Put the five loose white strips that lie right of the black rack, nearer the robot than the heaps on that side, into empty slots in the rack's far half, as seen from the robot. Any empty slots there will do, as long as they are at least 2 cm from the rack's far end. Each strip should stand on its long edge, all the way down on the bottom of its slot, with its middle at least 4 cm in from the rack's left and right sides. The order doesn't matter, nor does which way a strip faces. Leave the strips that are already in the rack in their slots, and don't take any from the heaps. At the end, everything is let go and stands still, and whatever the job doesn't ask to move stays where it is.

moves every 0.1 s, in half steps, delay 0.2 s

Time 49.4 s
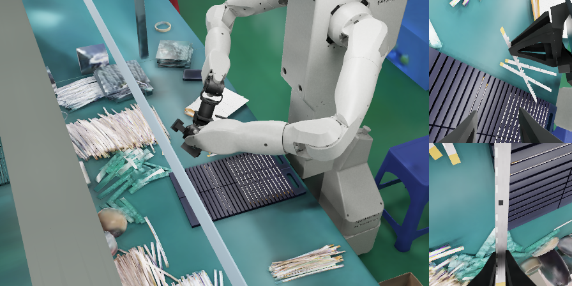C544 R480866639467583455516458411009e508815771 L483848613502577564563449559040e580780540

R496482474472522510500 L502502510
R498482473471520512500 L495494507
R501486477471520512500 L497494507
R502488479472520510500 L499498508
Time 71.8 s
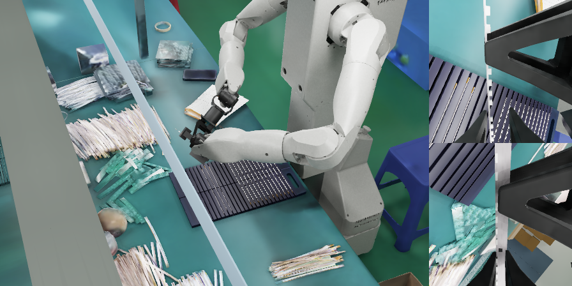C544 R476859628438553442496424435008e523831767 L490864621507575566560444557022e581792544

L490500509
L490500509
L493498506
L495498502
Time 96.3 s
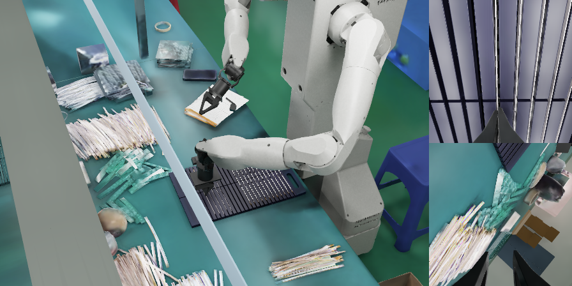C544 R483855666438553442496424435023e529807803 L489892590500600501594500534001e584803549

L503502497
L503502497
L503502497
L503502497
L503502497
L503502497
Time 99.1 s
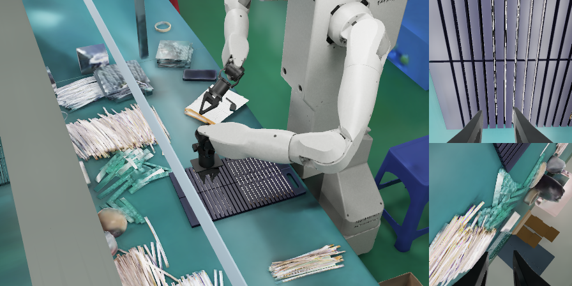C544 R483855666438553442496424435023e529807803 L491872588502600501594498535030e586795543

L496496505
L496496505
L497496503
hold
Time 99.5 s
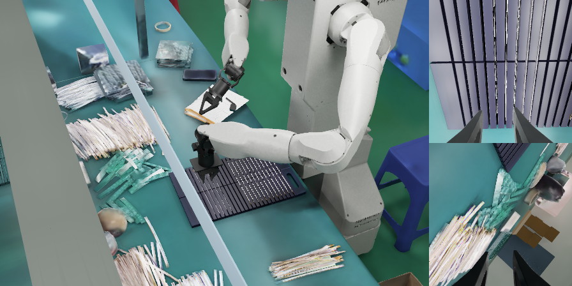C544 R483855666438553442496424435023e529807803 L491872588502600501594498535030e586795543

hold
hold
hold
hold
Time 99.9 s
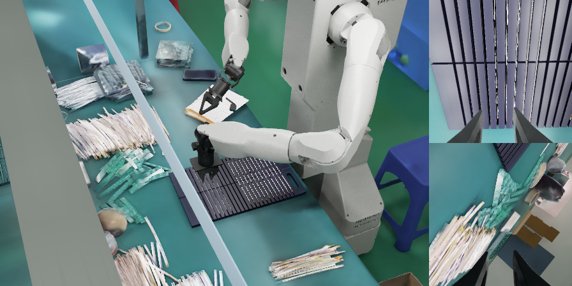C544 R483855666438553442496424435023e529807803 L491872589501600501594498534030e586795544

hold
hold
hold
hold
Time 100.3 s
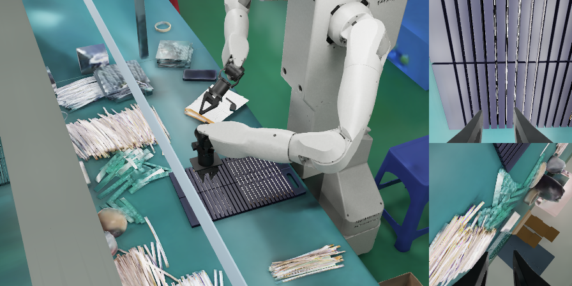C544 R483855666438553442496424435023e529807803 L491871589501600501594498534030e586795544

hold
hold
hold
hold
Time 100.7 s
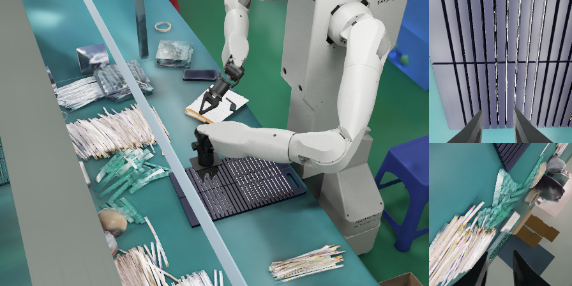C544 R483855666438553442496424435023e529807803 L491871589501600501594498534030e586795544

hold
hold
hold
hold
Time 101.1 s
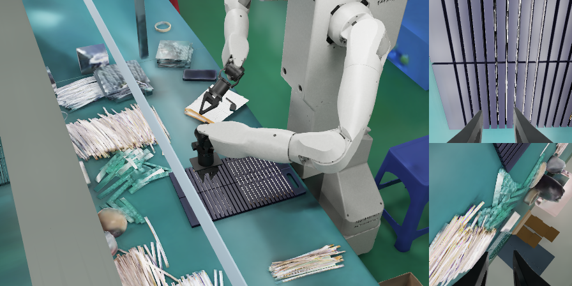C544 R483855666438553442496424435023e529807803 L491871589501600501594498534030e586795544

done
